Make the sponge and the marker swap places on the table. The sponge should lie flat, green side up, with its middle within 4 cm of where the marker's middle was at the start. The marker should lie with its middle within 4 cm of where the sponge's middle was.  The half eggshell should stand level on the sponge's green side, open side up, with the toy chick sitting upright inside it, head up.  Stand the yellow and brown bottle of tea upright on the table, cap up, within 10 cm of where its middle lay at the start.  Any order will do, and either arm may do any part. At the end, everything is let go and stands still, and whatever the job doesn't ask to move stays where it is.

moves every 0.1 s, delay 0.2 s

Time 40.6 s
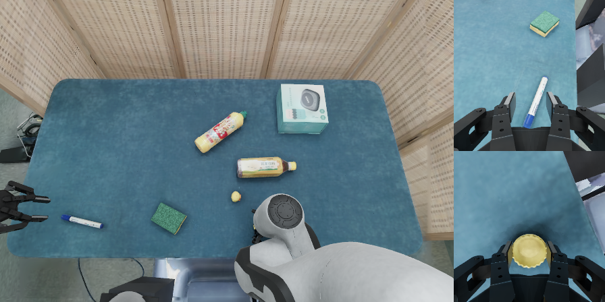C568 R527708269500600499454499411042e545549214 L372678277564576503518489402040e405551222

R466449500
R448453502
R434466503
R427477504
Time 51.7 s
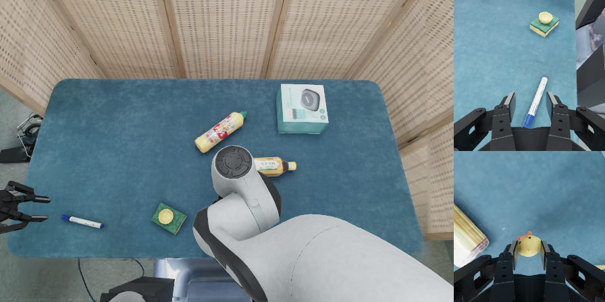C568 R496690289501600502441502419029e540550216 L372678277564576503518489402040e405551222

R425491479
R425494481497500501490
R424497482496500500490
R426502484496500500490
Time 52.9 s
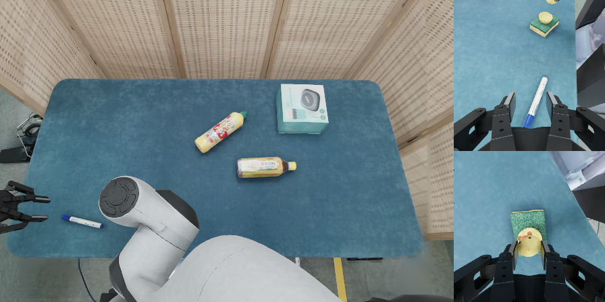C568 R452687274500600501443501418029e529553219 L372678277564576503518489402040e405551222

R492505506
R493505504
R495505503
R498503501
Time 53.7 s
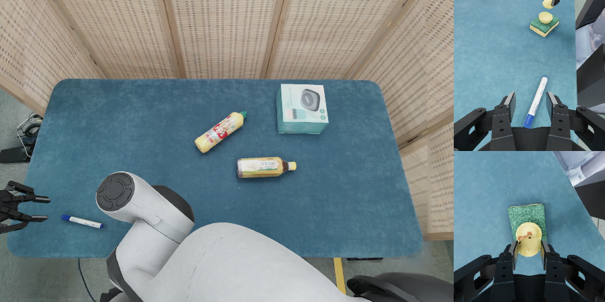C568 R450688275500600500442500418029e528555223 L372678277564576503518489402040e405551222

R502498499
R502498499
R502498499
R502498499
R502498499
R502498499
R502506499
R502513499
R502518499
R500522498
R497523498
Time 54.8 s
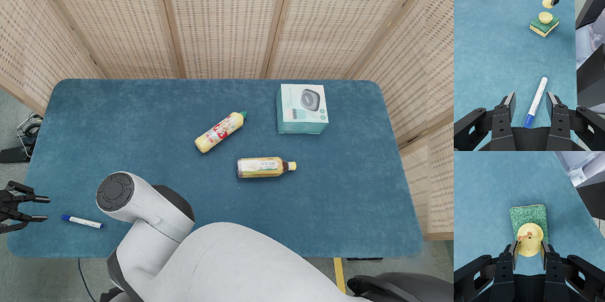C568 R451690275502600501442502418029e527555224 L372678277564576503518489402040e405551222

R495522499
R494520499
R494519499500500503490
R493518499500500503490
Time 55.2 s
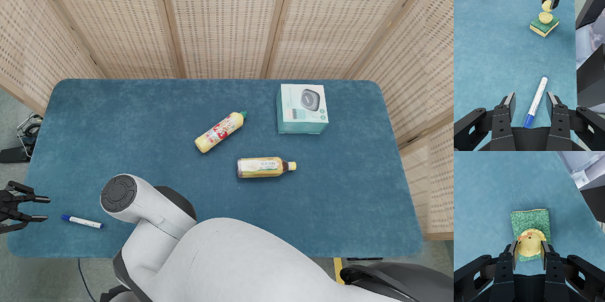C568 R452693275503600500442502418029e526556225 L372678277564576503518489402040e405551222

R493517499500500503490
R493514499500500503490
R493511500500500503490
R493509500501500503490
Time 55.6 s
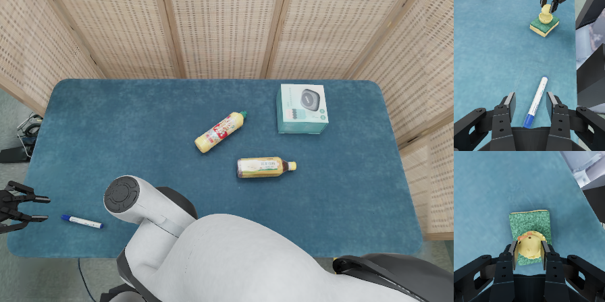C568 R452696275503600500443501418029e526557227 L372678277564576503518489402040e405551222

R493508500501500503490
R493508500501500503490
R494508500
R495507499
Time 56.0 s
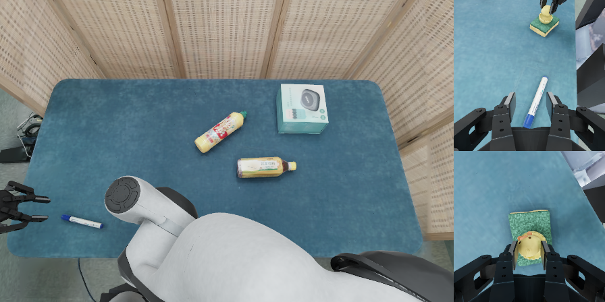C568 R452696275502600500443501418029e525558228 L372678277564576503518489402040e405551222

R498506499
R499503499
hold
hold
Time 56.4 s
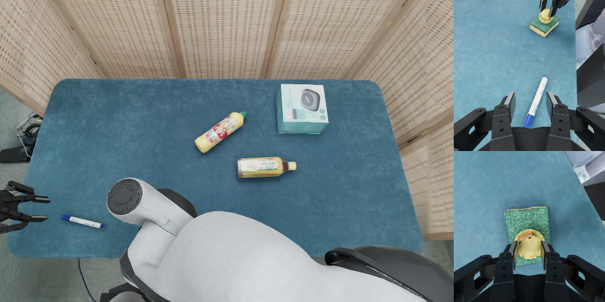C568 R450699275500600500443500418029e524558229 L372678277564576503518489402040e405551222

R500498501
hold
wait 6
R500498500500500500540
R500498500500500500540
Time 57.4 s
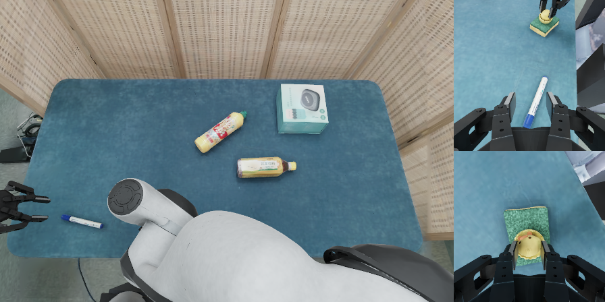C568 R450699275500600500442500418029e524559229 L372678277564576503518489402040e405551222

R500498500500500500540
R501498500500500500540
R501490500500500500537
R501481499499500500528
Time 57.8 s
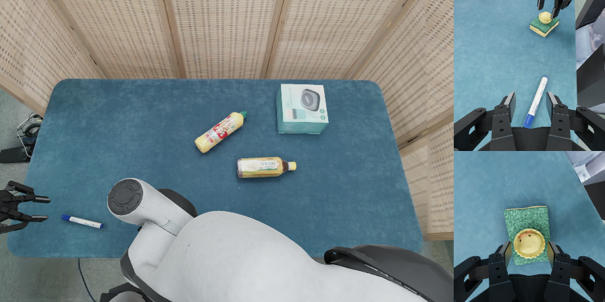C568 R450698275500600501442500418057e525558228 L372678277564576503518489402040e405551222

R516474505500497501518
R531469510499494502509
R551473516499490504500
R565480519499487505500
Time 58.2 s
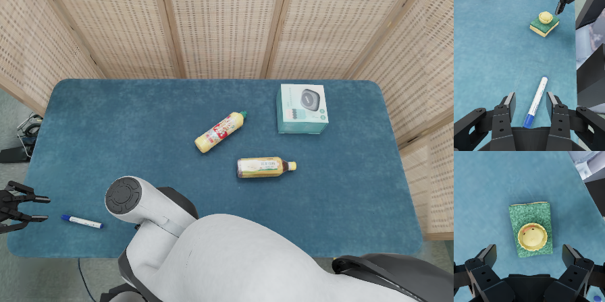C568 R451693278498600503444501417085e527556225 L372678277564576503518489402040e405551222

R572487521500486506500
R571493521501485507500
R569497520501484508500
R567498520502483508500
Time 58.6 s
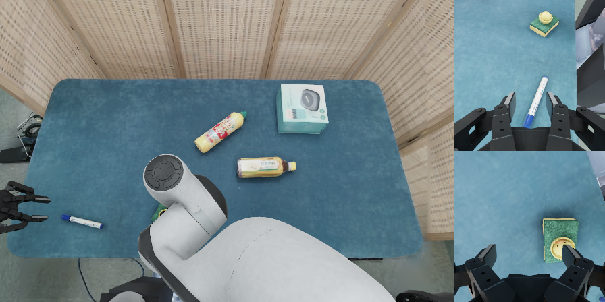C568 R471687288493600502453499412085e535552220 L372678277564576503518489402040e405551222

R567499522502483508500
R566500524503484508500
R565501525503484508500
R564502525503484508500
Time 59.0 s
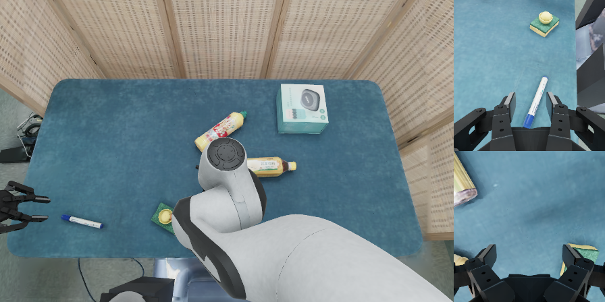C568 R494687297484599502469497405085e541550217 L372678277564576503518489402040e405551222

R563503525502484508500
R562503524502483509500
R560503524501483509500
R558503527500483510500
